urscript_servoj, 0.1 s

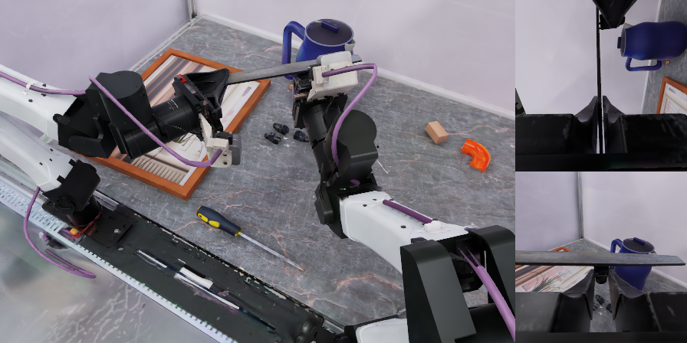R joints 43 74 32 57 0 -4, 304 -26 286, 71 65 27, 66 -75 6, 19. L joints -74 56 33 24 -49 91, 224 80 301, 90 -43 1, 1 0 -100, 5. Camera -205 -227 716, 54 31 -78, 50 -87 0
servoj([0.7423, 1.2920, 0.5633, 0.9989, 0.0082, -0.0731]) # right
rq_move(198) # right
servoj([-1.2864, 0.9702, 0.5750, 0.4117, -0.8493, 1.5962]) # left
rq_move(239) # left

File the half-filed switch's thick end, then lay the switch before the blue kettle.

servoj([0.8442, 1.2899, 0.5483, 1.0310, -0.0105, -0.0861]) # right
rq_move(255) # right
servoj([-1.2869, 0.9743, 0.5816, 0.4066, -0.8359, 1.5942]) # left
rq_move(255) # left
